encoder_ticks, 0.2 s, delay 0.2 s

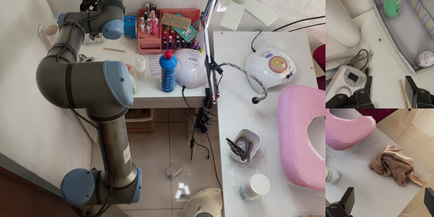R joints -72 -55 -111 -77 81 16, 379 -368 418, 47 -2 -88, -2 -100 1, 88. L joints -40 -116 -92 -56 115 -62, 451 791 141, -24 36 -90, 92 39 -9, 44. Camera 67 -23 1240, 29 30 -91, 72 -70 0
1226,1424,784,1171,2970,2226,88,1587,732,1005,1415,3356,1340,44

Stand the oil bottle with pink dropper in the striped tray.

1226,1424,784,1171,2970,2226,88,1639,715,1097,1151,3107,1350,44
